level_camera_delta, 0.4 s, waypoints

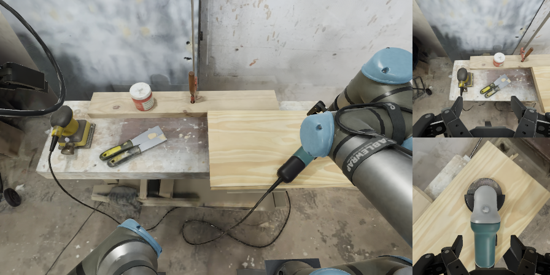R 373 586 349, 13 99 12, 67 0 -74, 87. L -342 326 291, -2 87 49, 100 1 2, 88. Camera 751, 1 87 50, 100 -2 0

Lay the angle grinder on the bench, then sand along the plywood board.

R504572502500501500500
